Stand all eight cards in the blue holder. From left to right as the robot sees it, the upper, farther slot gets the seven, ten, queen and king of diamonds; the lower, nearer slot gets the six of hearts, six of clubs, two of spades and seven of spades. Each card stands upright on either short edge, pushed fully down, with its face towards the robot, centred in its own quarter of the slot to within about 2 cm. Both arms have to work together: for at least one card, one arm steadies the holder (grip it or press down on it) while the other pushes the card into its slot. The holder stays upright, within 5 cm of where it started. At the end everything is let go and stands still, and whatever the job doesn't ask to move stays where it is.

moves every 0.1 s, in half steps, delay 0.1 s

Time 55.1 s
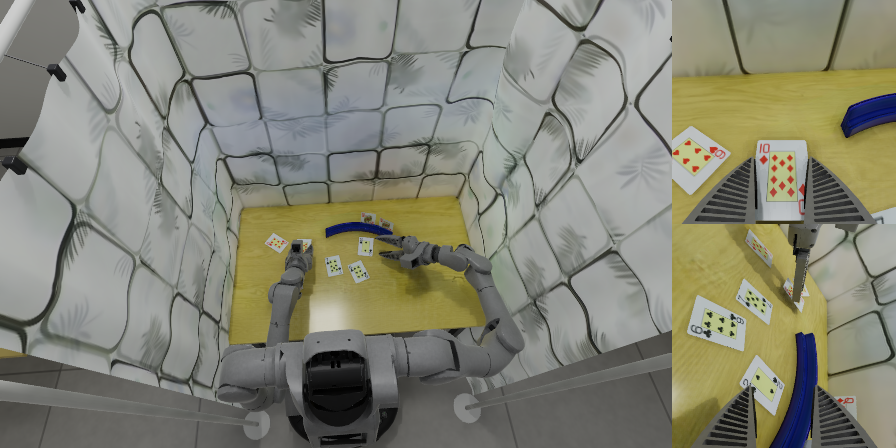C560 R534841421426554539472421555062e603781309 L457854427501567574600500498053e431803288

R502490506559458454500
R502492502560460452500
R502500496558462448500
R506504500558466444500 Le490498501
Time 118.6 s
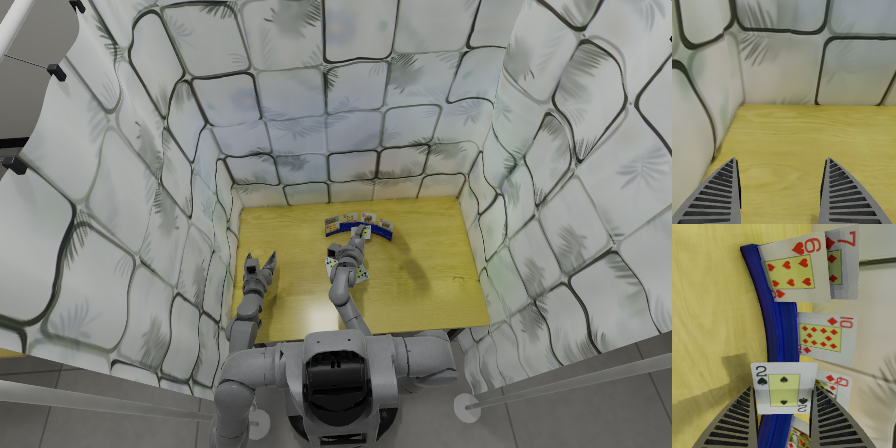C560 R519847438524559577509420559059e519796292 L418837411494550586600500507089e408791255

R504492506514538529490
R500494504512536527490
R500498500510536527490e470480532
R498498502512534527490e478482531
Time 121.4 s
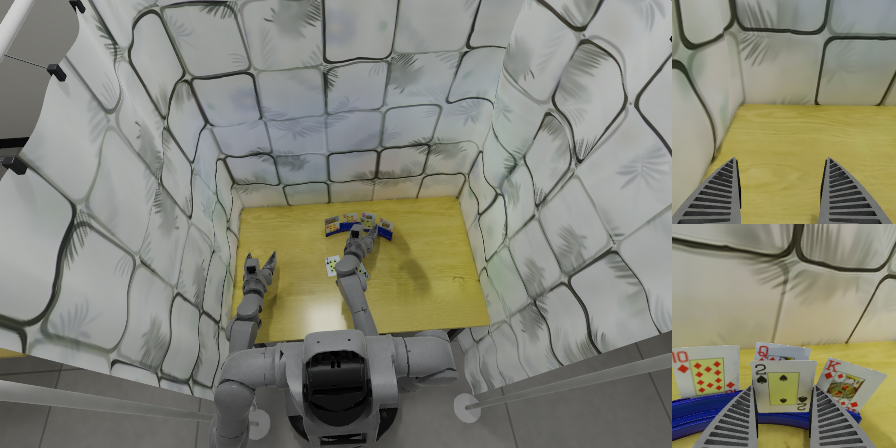C560 R524844447529549582596483477059e518795295 L418837411494550586600500507089e408791255

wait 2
R502502504
R501502508498502500490
R503504508
R506504506e529514516
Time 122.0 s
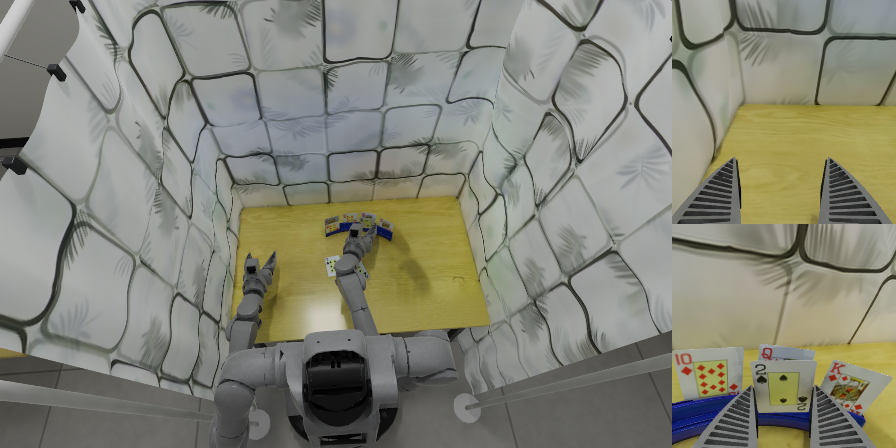C560 R524844448528549582596482477059e518795296 L418837411494550586600500507089e408791255

R508506503e535518513
R512500505
R506504500
R502506500
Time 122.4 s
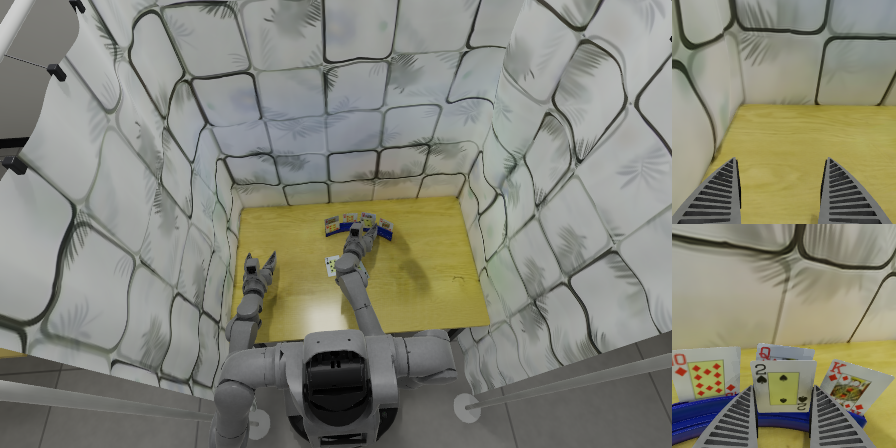C560 R524845448529550582596482477059e522797298 L418837411494550586600500507089e408791255

R502506500
R502508500e518508503
R502510500e520508503
R508508503
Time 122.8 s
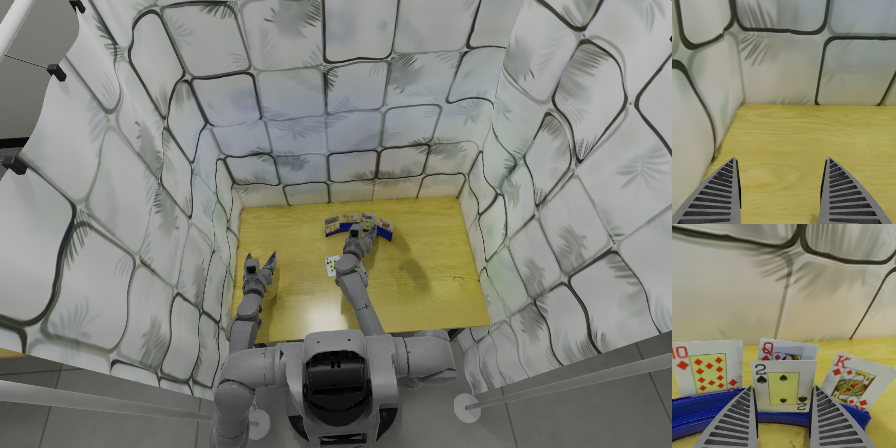C560 R524847448529550582596483477059e523798299 L418837411494550586600500507089e408791255

R504508502
R500508500
R500506500503500508490
R500506502505500516490
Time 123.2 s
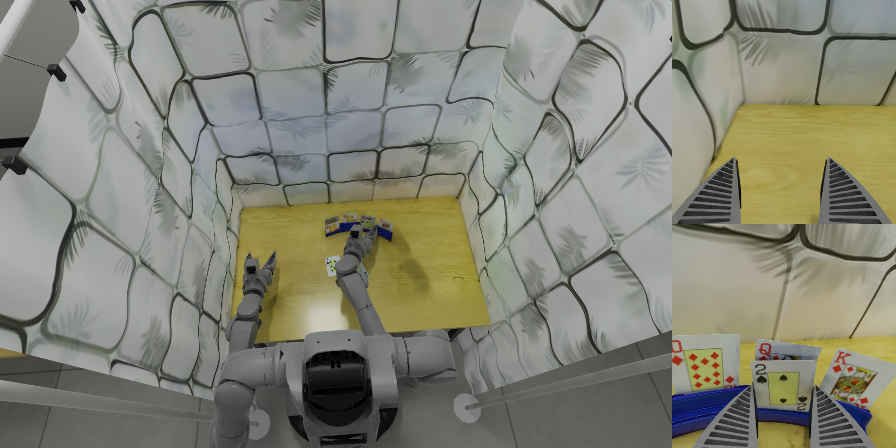C560 R524848448528550582596484477059e525798299 L418837411494550586600500507089e408791255

R508510499505502520490
R508510499505502520490
R508508497503502512490e523508490
R508508497502502506490e524508496
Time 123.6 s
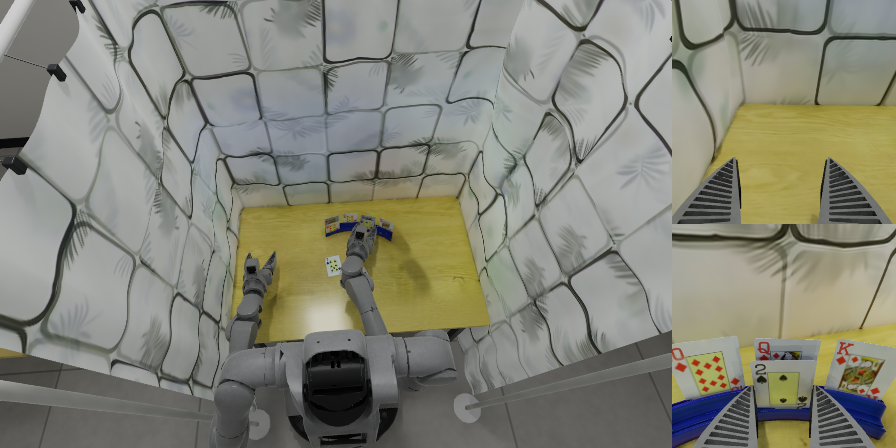C560 R523850449522551583597497477059e526799296 L418837411494550586600500507089e408791255

R508502501
R506500500
hold
hold
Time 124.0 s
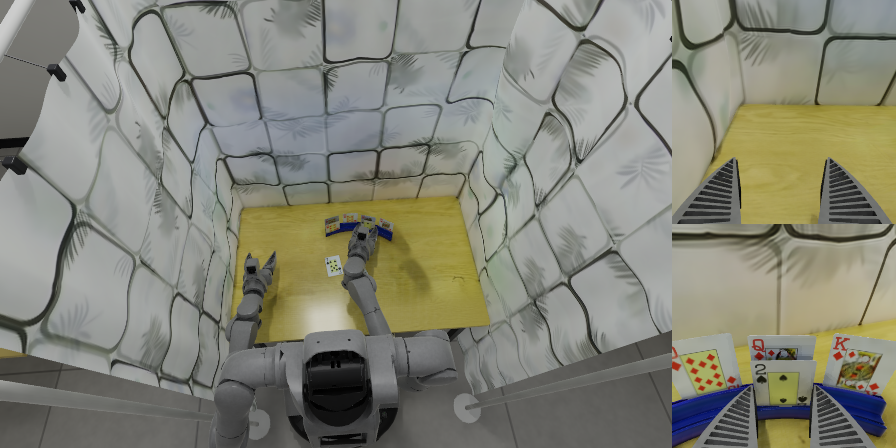C560 R524851448521551584597499476059e529800296 L418837411494550586600500507089e408791255

hold
R502500500500500500514
hold
hold
R502498500500500500493
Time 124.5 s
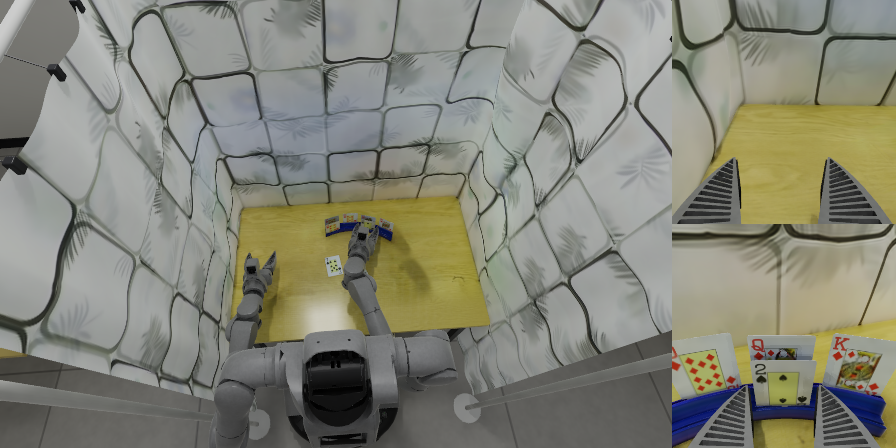C560 R524851449521551584597499476070e529800296 L418837411494550586600500507089e408791255

R502498500500500500492
hold
hold
hold
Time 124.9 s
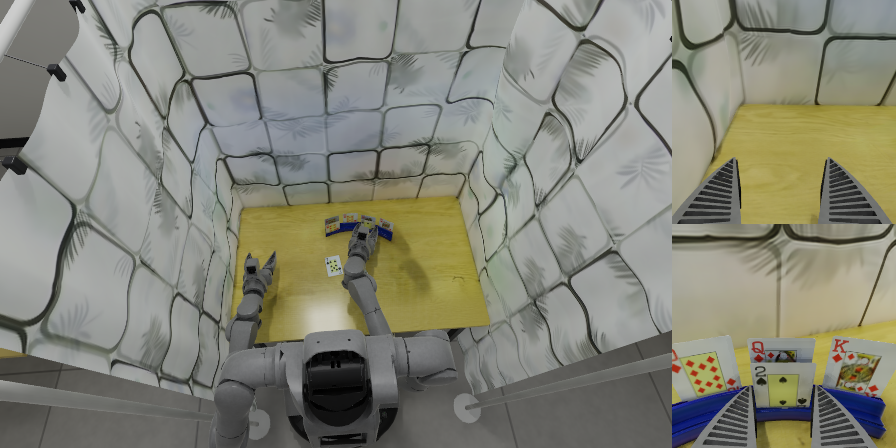C560 R524850449521550584597499476062e529800296 L418837411494550586600500507089e408791255

hold
R500500494500498498500
R499496490498496496500
R492490477497492488500
R488484467495488480500
R488476449511472465500
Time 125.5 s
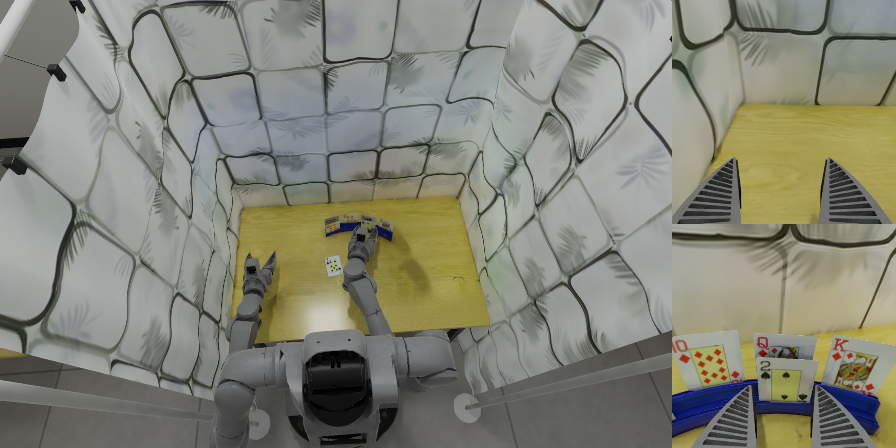C560 R523849445520551584598494480062e533801293 L418837411494550586600500507089e408791255

R483470433527458456500
R485484431528450450500
R484492441526448448500
R481494453522444447500
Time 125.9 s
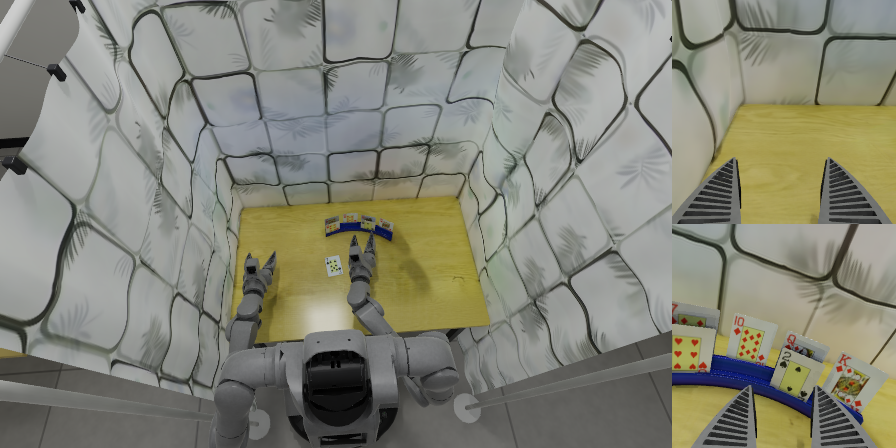C560 R519844434506532595593465506062e554802281 L418837411494550586600500507089e408791255

R475496458516440445500
R474496464512438443500
R474496466510438443500
R474494472508438440505
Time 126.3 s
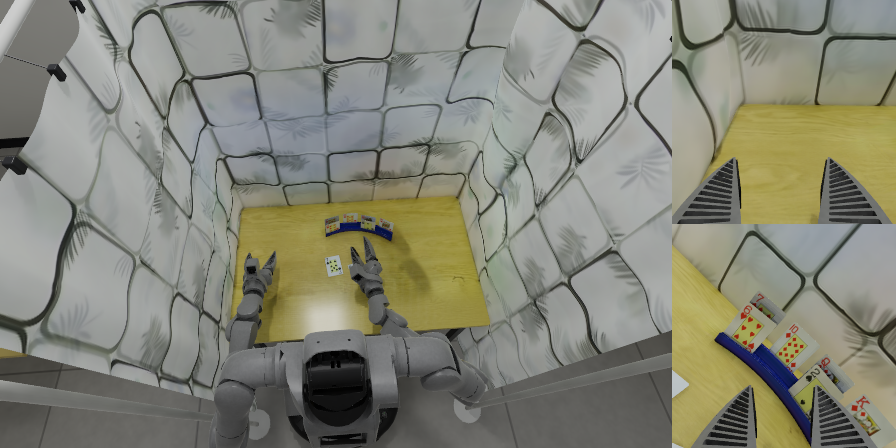C560 R513844425476526594564432535062e583795281 L418837411494550586600500507089e408791255

R472496474509438436505
R473496478513438431500
R475496480515438427500
R475494484519440427500
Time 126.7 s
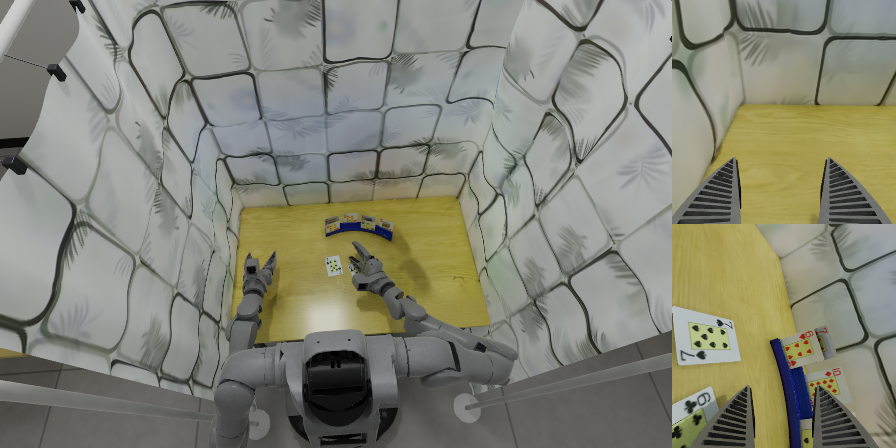C560 R507845418451539578506412548066e603783292 L418837411494550586600500507089e408791255

R473492488523442427500e524466556
R469496488525448428500e505490548
R463502483525452428500
R457498485525456428500
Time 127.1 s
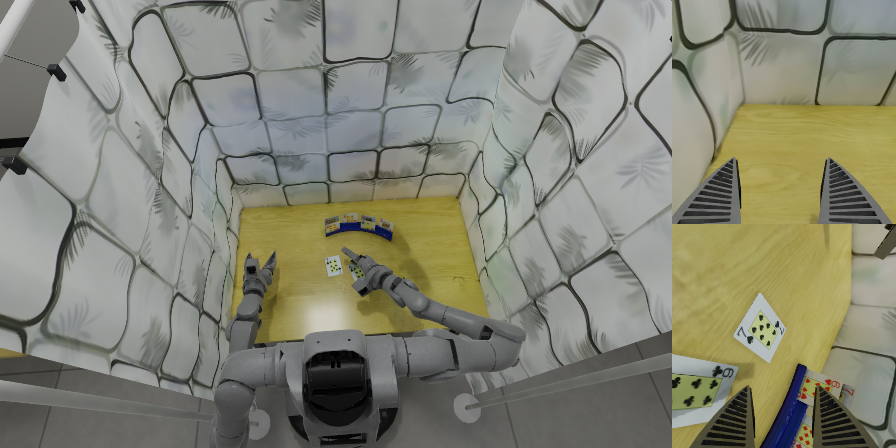C560 R502847414449557565443421525066e607777304 L418837411494550586600500507089e408791255

R455494491527460428500
R449498490525464428500
R446502492523468427500
R446500498518474437500e395558563
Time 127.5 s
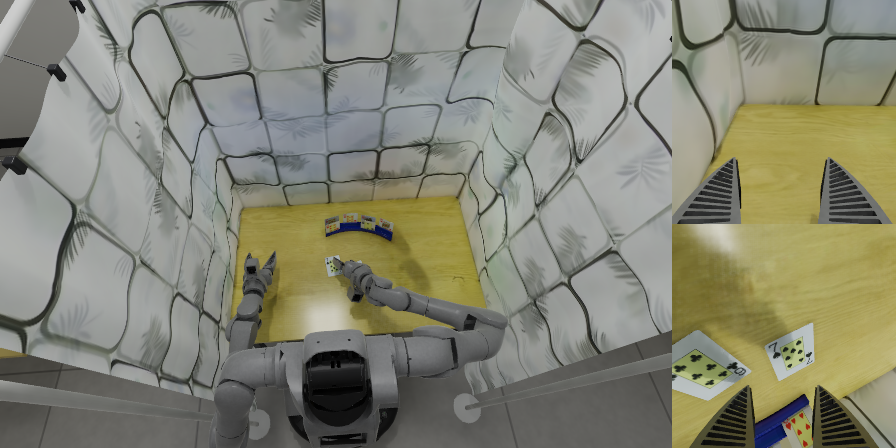C560 R496850410468571563407463495066e598783315 L418837411494550586600500507089e408791255

R452502503514478445500e392548556
R464506501507484462500
R475502508504490478500
R489500507503496488500
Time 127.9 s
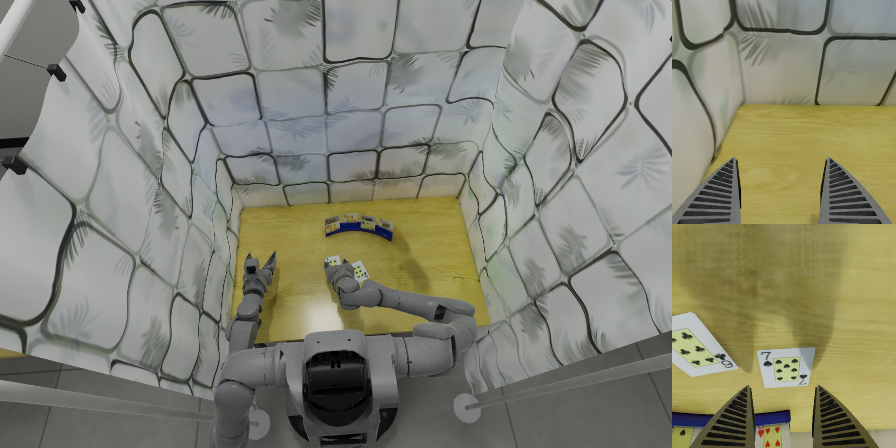C560 R489852409485575565402497481066e581792324 L418837411494550586600500507089e408791255

R492500501e484510493
R498502498
hold
Re507492511
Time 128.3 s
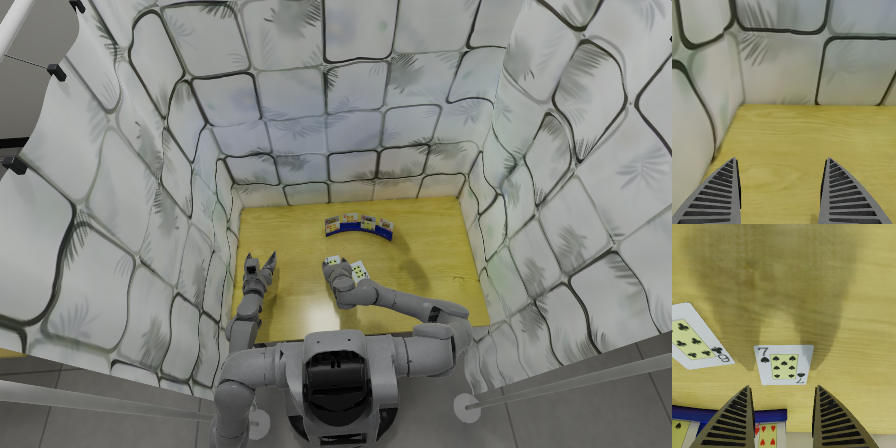C560 R488852410486575565402500480066e577794323 L418837411494550586600500507089e408791255

Re513486519
Re515486521
Re515486521
hold
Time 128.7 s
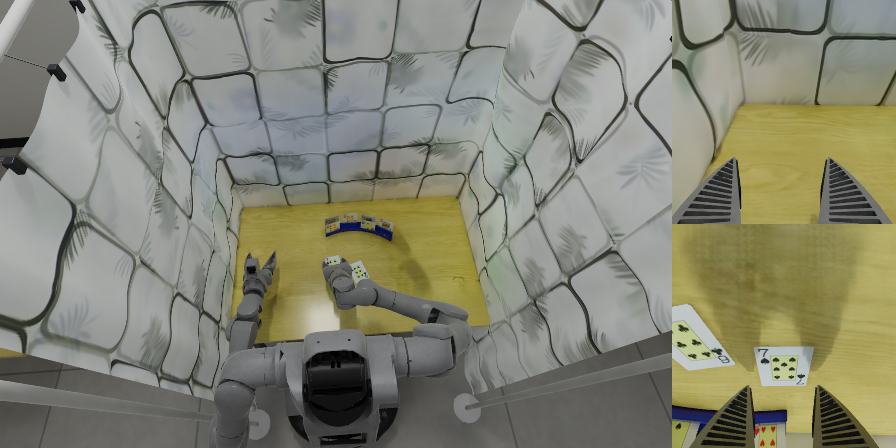C560 R488852410487575565402500480066e576795322 L418837411494550586600500507089e408791255

hold
R497512508
R495522518
R495522512
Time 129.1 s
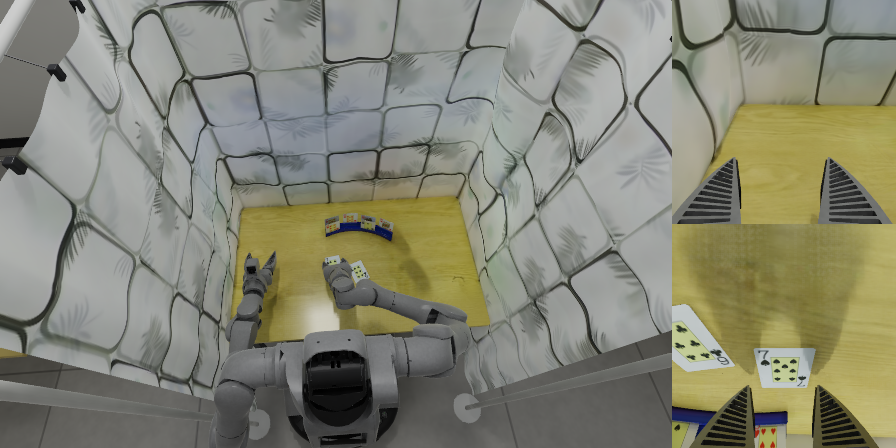C560 R488854411487575565402501480066e575795321 L418837411494550586600500507089e408791255

R496518504
R497514492
R499512486e496510474
R499510484500498502496e496512472
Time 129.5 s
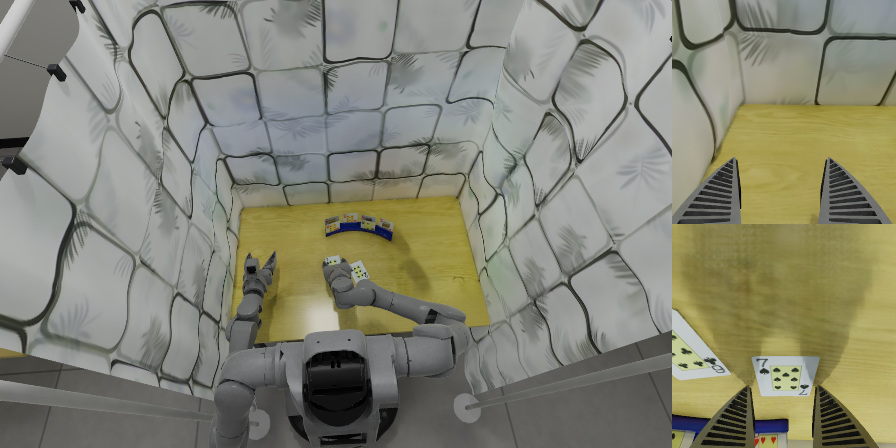C560 R488857412487574566402501480066e574796320 L418837411494550586600500507089e408791255

R497510484
R499508490498500500493
R503508492
R503508492498500500486
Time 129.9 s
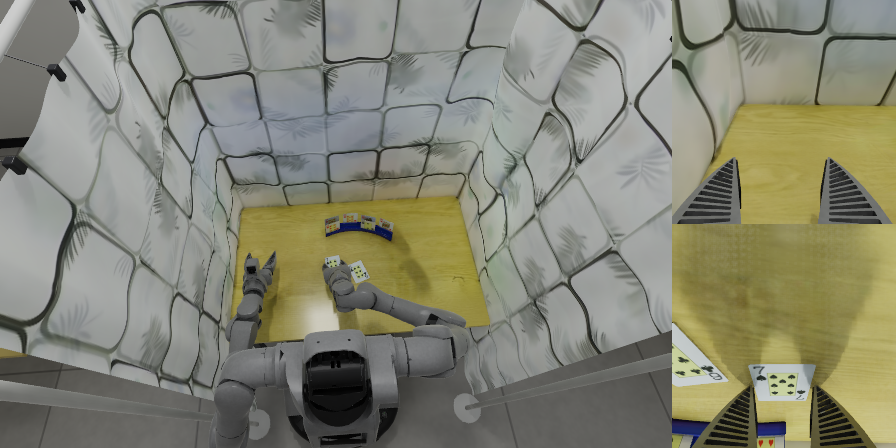C560 R488858410486574566402500479059e574797317 L418837411494550586600500507089e408791255

R505506492498500500488e497506488
R504506494498500500494e497504488
R502508494498500498494
R502508494498500498494
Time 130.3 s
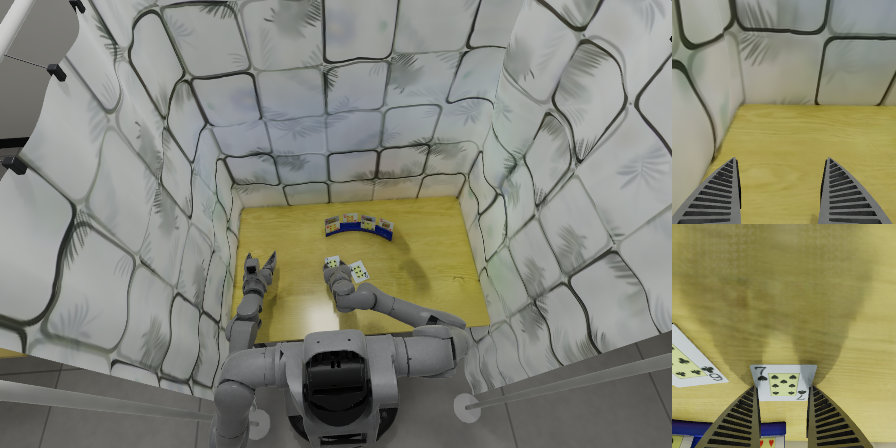C560 R488858410486574566402500479053e574798316 L418837411494550586600500507089e408791255

R502508494498500500504
R502508494
R502504494
R502500494
R503494492
R502488494
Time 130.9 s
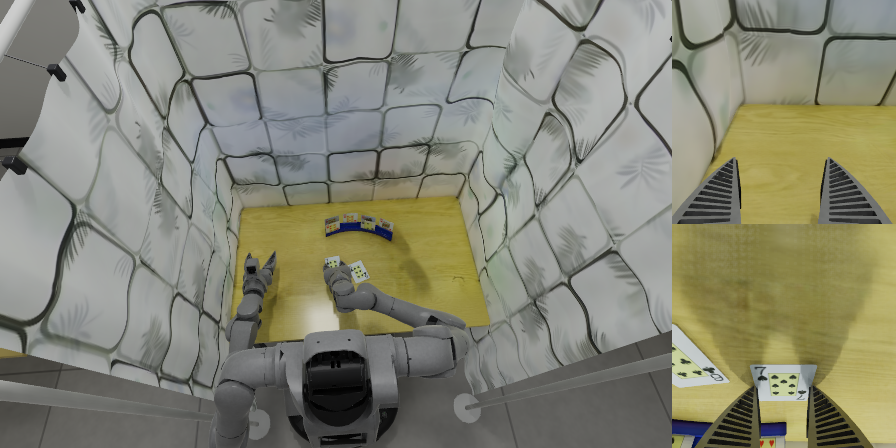C560 R488857409487574566402500480053e573798315 L418837411494550586600500507089e408791255

R500482496e489508485
R500480496e485510483
R495486488
R497488492
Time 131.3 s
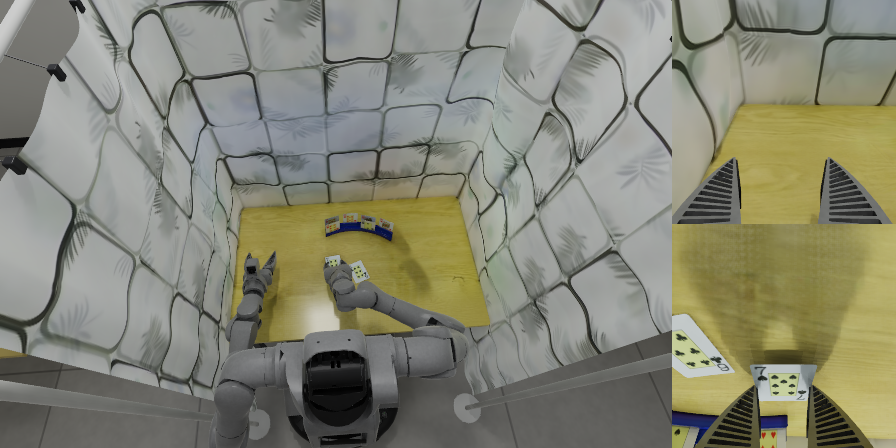C560 R489854409487574566402501480053e572799314 L418837411494550586600500507089e408791255

R496494496
R498498498
hold
Re493504491
Re493504491
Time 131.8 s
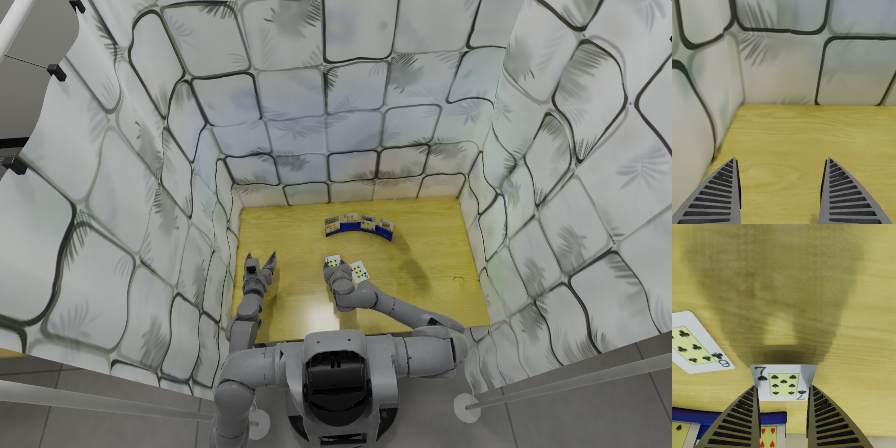C560 R489853409487574566402501480053e572799314 L418837411494550586600500507089e408791255

R496500496
hold
hold
hold
hold
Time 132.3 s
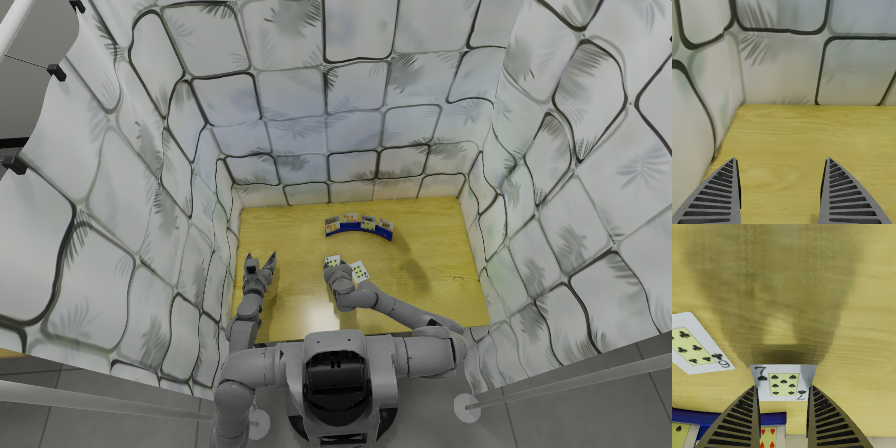C560 R488853408487575565402500480053e571799313 L418837411494550586600500507089e408791255

hold
R504496506504498500500
R509492515506494500500
R526494536510494501500
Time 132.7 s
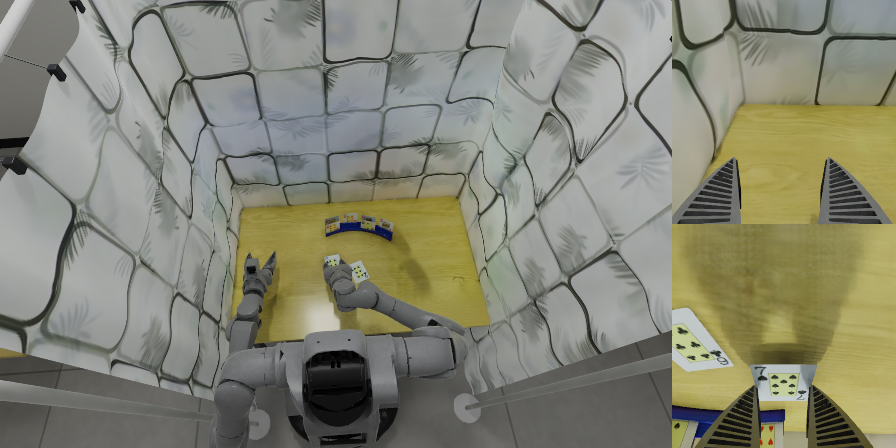C560 R488852409485574566402500478053e572799313 L418837411494550586600500507089e408791255

R540492557516494501500e541486491
R553492576516504503500e525492492
R557504576512514503500
R556504582510522501500
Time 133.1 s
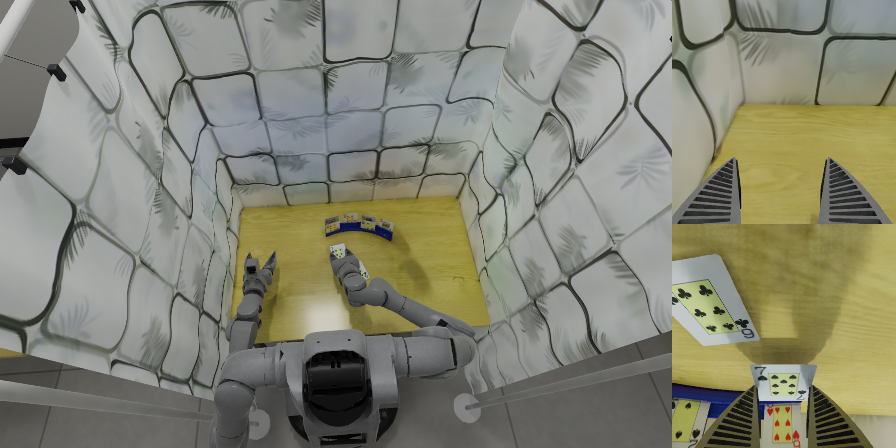C560 R495850421483566573403500477053e577797312 L418837411494550586600500507089e408791255

R552502586510526501500
R538500581512520503500
R531504570512514503500e472508506
R521508546508508501500e478508500
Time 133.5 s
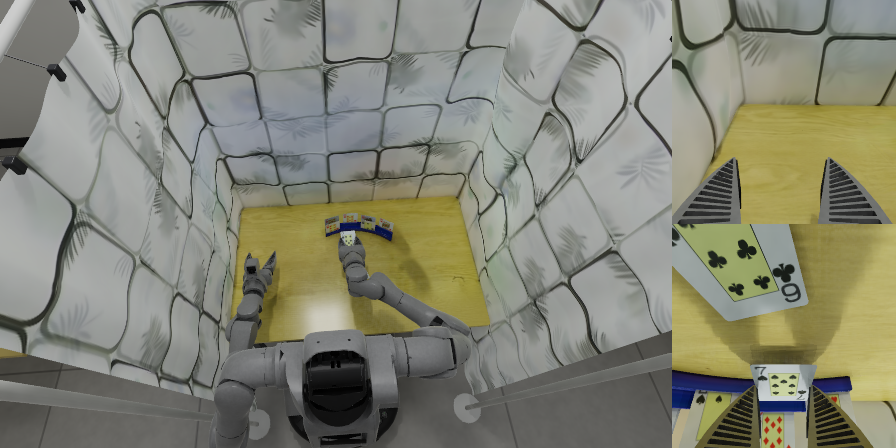C560 R505851437494560580400501491053e574798314 L418837411494550586600500507089e408791255

R507516521
R501512510
R502504506
R500500502502502500514
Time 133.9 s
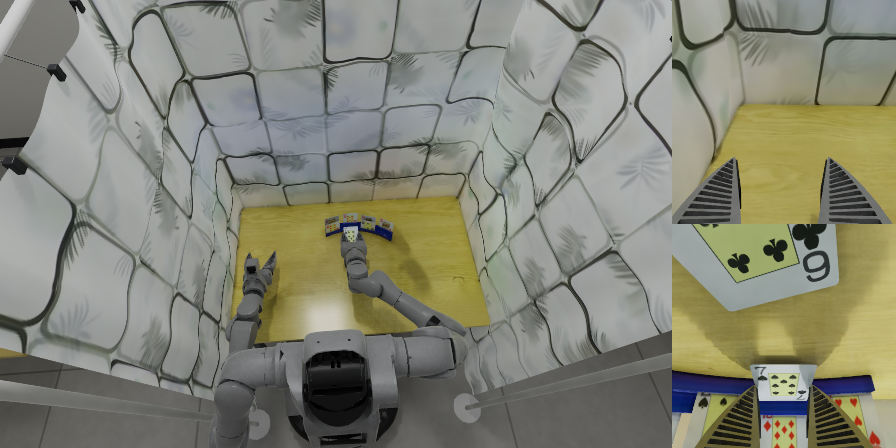C560 R507853442496559581400501494053e571799314 L418837411494550586600500507089e408791255

R500500502502502500514
R498504498500500500510
R498504498
R498504498
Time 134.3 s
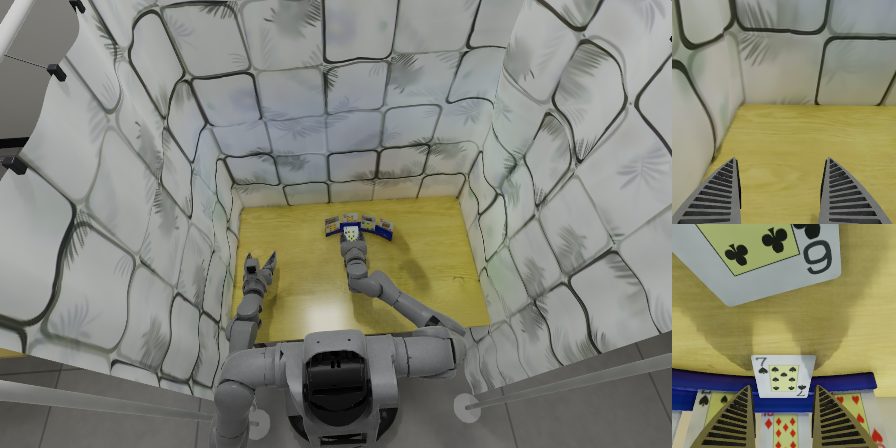C560 R507853442496558581400501495065e571799314 L418837411494550586600500507089e408791255

hold
hold
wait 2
R500504502490500501505
R502510504480500501505
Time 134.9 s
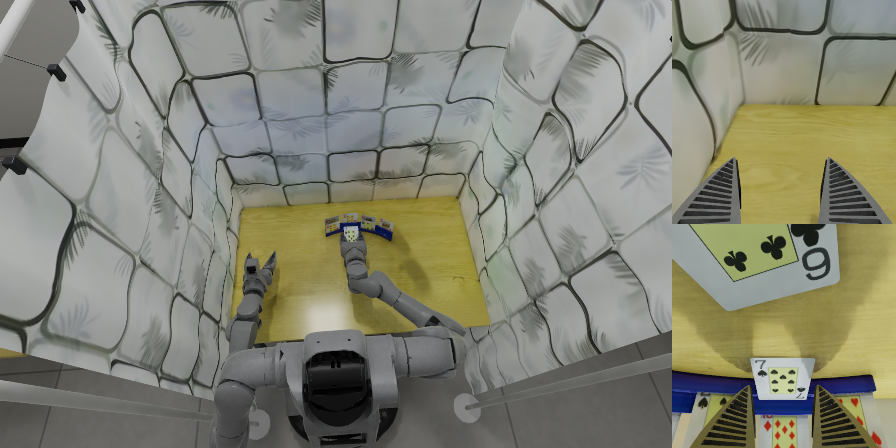C560 R507854442496559580400501494066e570799315 L418837411494550586600500507089e408791255

R505506510482502499500
R499504510484500499500
R499504508490500499500
R501498510
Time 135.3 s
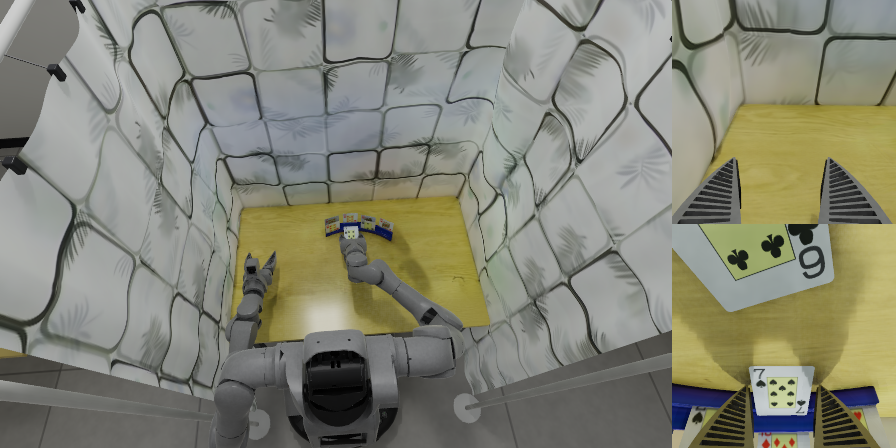C560 R507857442496569572400500494069e568798321 L418837411494550586600500507089e408791255

hold
Re486506493
R500500500500500500481e488506493
R500504496498500500481
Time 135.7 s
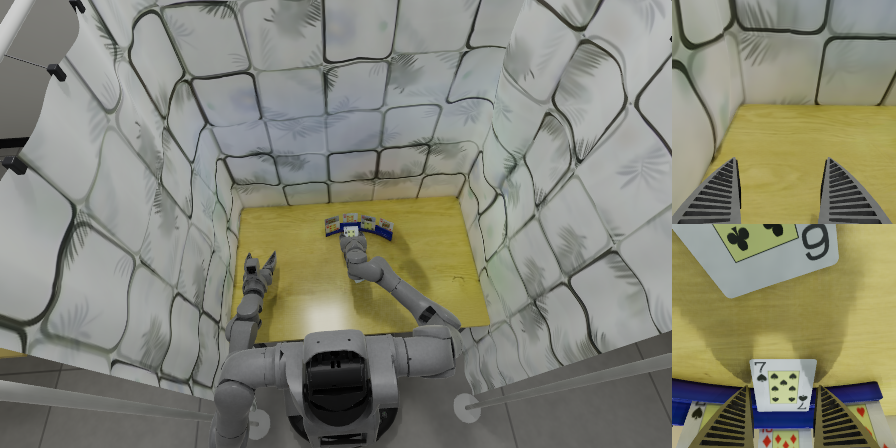C560 R507856444496569572400500494064e566798321 L418837411494550586600500507089e408791255

R502500500500500500492
R500500500500500500492
R500500500500500500492
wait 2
R502494498
R502490496
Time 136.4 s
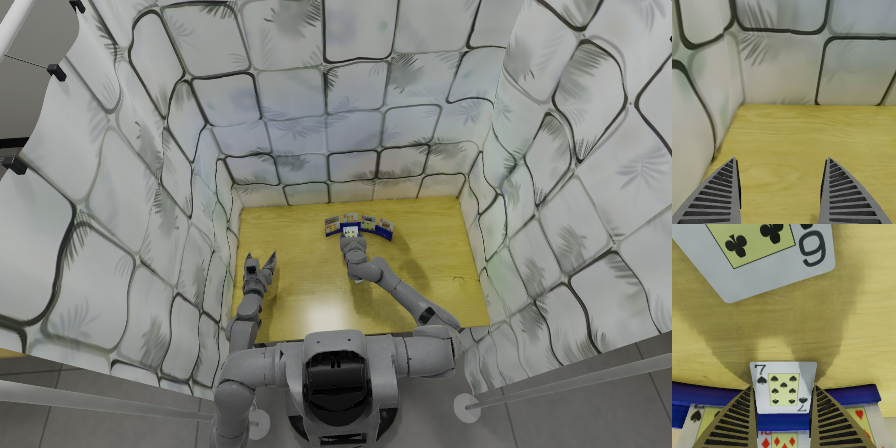C560 R507857443496569572400500494059e566798321 L418837411494550586600500507089e408791255

R499474488503506508490
R496464478507510517490
R494470470510522531490
R500480466511534541490e483524405
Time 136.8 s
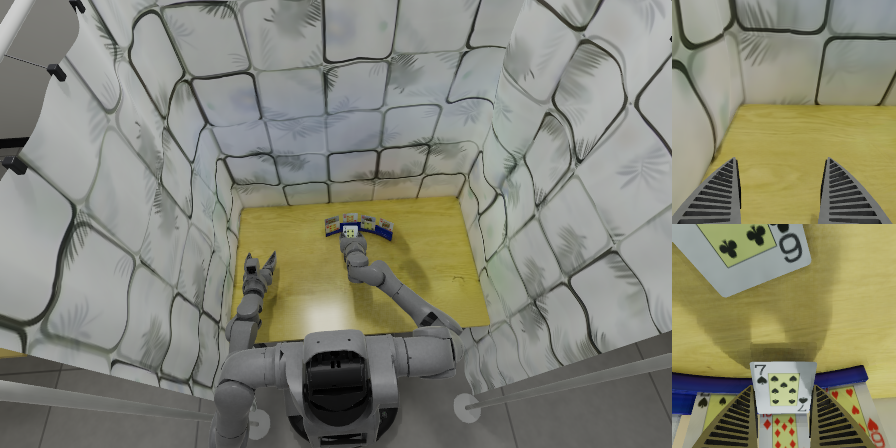C560 R506850441495566575400492500059e566800315 L418837411494550586600500507089e408791255

R506490468505542544490e456524409
R504498468499546546490
R510496479497550542490
R513496483495552542490
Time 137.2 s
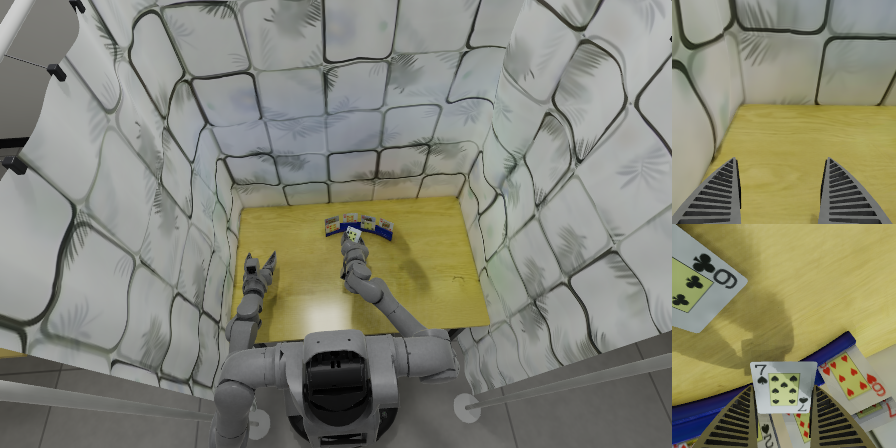C560 R508847436499562578411463528059e558803300 L418837411494550586600500507089e408791255

R517496489495554542490
R517496491495554540490e394492466
R517496493497554540490e386482470
R511500491499554542490
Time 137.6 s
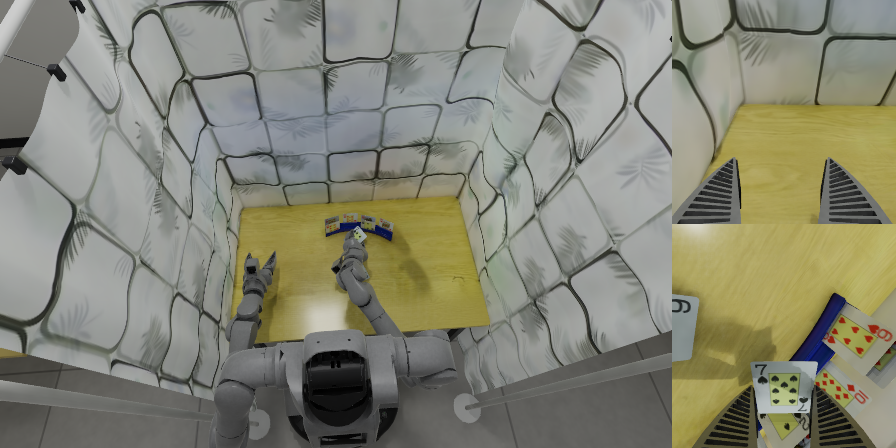C560 R513846434511565575441443557059e540803294 L418837411494550586600500507089e408791255

R515500493501556540490
R518498495503556538490
R518496497507556539490
R520494499511556539490
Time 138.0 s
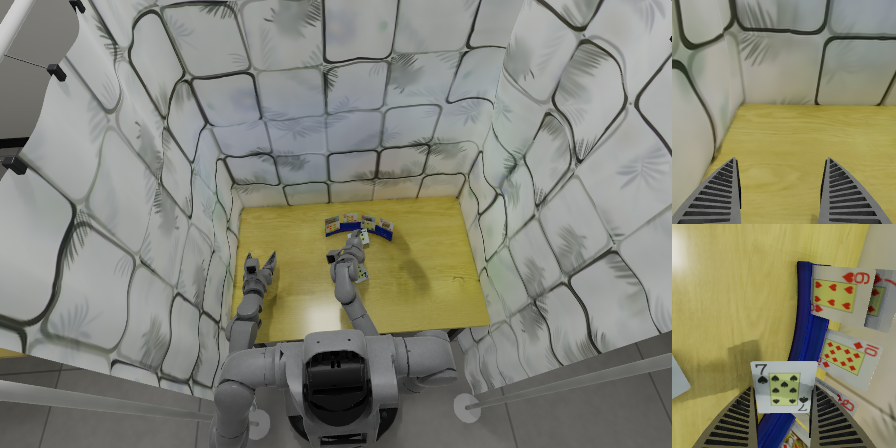C560 R517846433521568570484431571059e522797292 L418837411494550586600500507089e408791255

R522494500513554539490e456476521
R524494502515554539490e470482528
R520490505518550535490
R516492505518546533490
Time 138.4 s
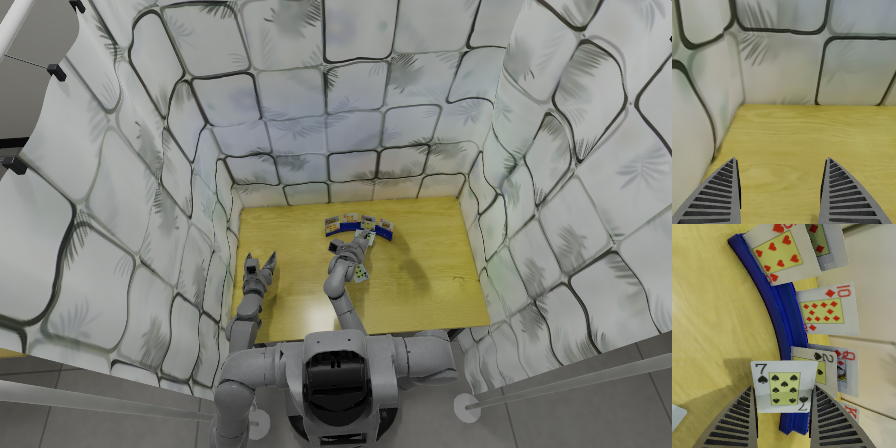C560 R522846433529568567530427561059e513792295 L418837411494550586600500507089e408791255

R518496501516542529490e488490527
R518496501516540527490e500500526
R522490508518536523490
R520492505519534521490
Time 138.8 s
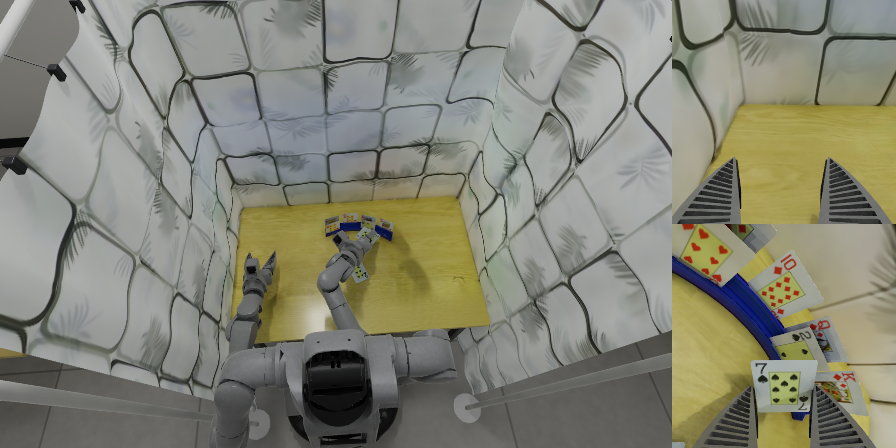C560 R526845433535566566560430539059e509790299 L418837411494550586600500507089e408791255

R518496501519532521490
R518494501519530521490
R522494500519528519490
R522498500517526519490
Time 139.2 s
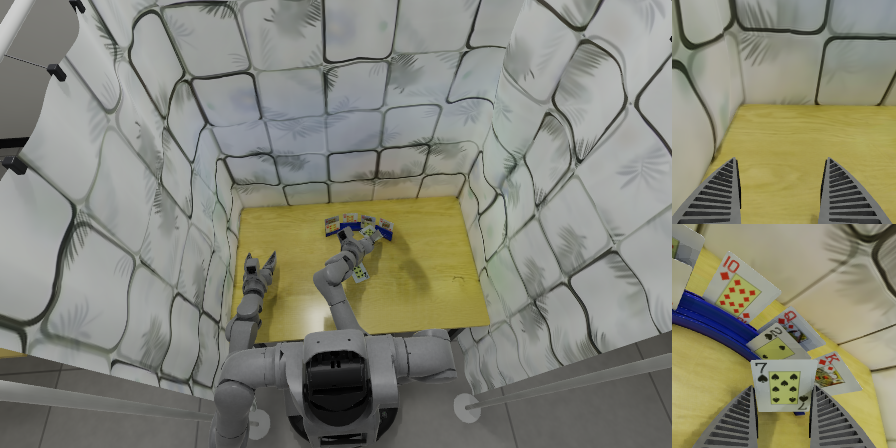C560 R529844435540562567576437514059e507788300 L418837411494550586600500507089e408791255

R520500499519526519490
R520496503521526520490
R522496504523526520490
R522498504525528522490
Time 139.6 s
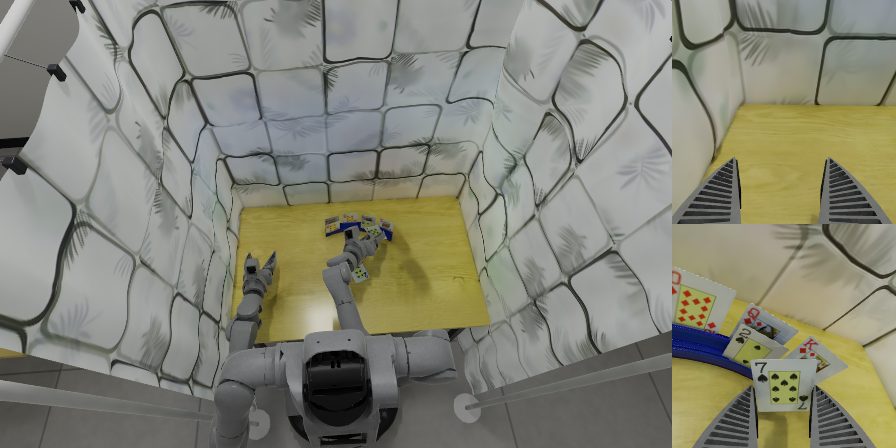C560 R532844435544560568584446493059e508789299 L418837411494550586600500507089e408791255

R524500504527528522490
R524500506528530524490
R520502503528528524490
R518502503527524522490
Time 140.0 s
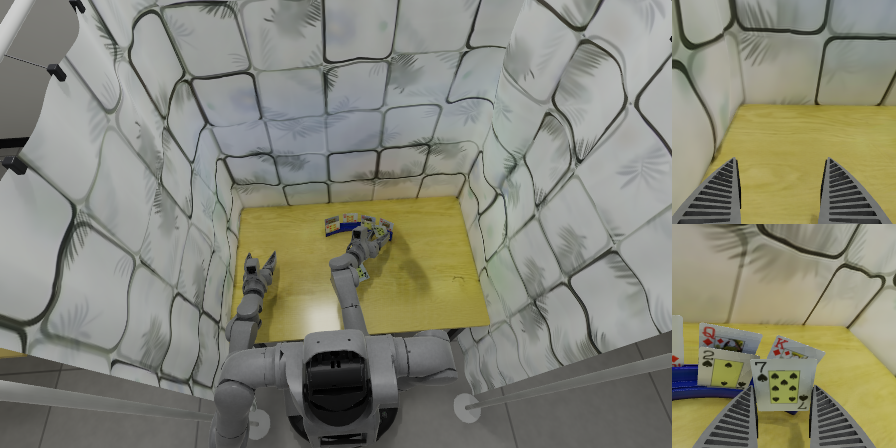C560 R537843437549553569587467463059e509790296 L418837411494550586600500507089e408791255

R510506501519516515490
R504506500513512511490e516512497
R500506500506506506490e516512501
R498498506
